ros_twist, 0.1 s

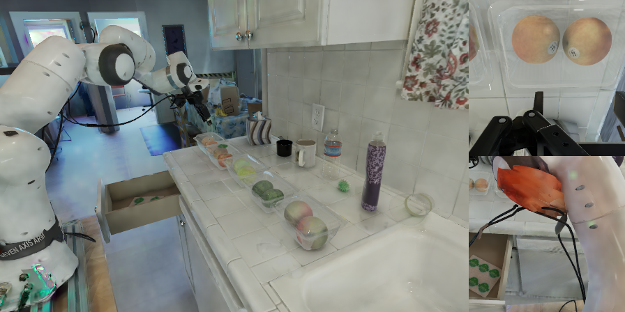R 695 459 152, 36 -3 -93, 11 99 1, 67. Camera 166 -698 489, 46 80 -38, 85 -52 -6

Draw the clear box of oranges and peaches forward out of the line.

twist: {linear: {x: 0.224, y: -0.073, z: -0.068}, angular: {x: 0.16, y: -0.69, z: 0.26}}
gripper: {position: 0.068}
